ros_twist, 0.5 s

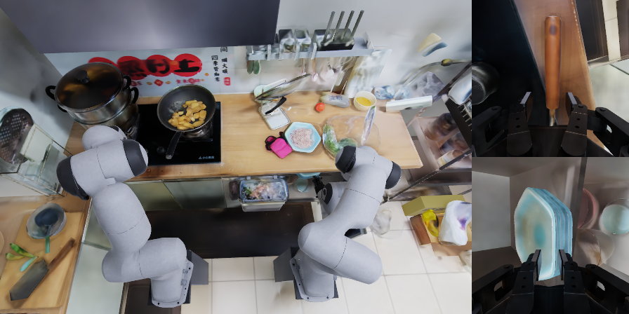R 483 -478 111, 82 5 -57, -57 -8 -82, 23. L 501 554 380, 3 12 -99, -96 29 0, 42. Camera -85 6 1531, 47 0 -88, -3 -100 -2

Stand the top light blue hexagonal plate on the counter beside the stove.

right_twist: {linear: {x: 0.002, y: -0.001, z: -0.002}, angular: {x: 0.00, y: 0.00, z: 0.00}}
right_gripper: {position: 0.023}
left_twist: {linear: {x: -0.001, y: 0.000, z: 0.006}, angular: {x: 0.00, y: 0.00, z: 0.00}}
left_gripper: {position: 0.042}
